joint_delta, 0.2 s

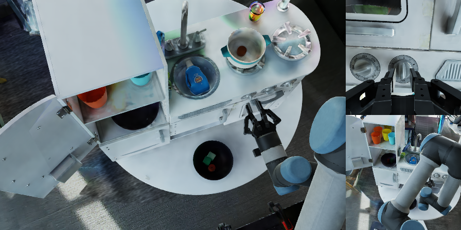R joints -212 -39 133 -93 60 -3, 573 -57 -50, 100 -4 0, 4 100 -6, 24. Camera 311 338 1119, 27 -10 -96, -35 -94 0

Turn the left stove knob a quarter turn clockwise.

R508497488513508499501
